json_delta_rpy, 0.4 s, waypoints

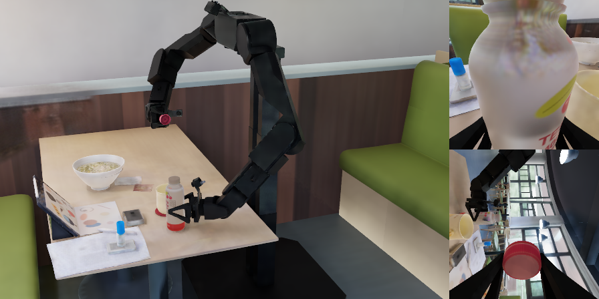R 393 -63 273, -9 99 9, 1 -9 100, 40. L 449 316 76, 91 -42 -6, -42 -91 0, 60. Base. Camera 791 1916 879, -29 -89 -34, -95 31 0

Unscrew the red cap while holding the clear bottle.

{"right": {"position": {"x": -0.2, "y": 0.2, "z": -0.1}, "grip": 0.00}, "left": {"position": {"x": 0.9, "y": -1.2, "z": 1.2}, "rotation": {"roll": -0.3, "pitch": -0.2, "yaw": -0.2}, "grip": 0.88}}
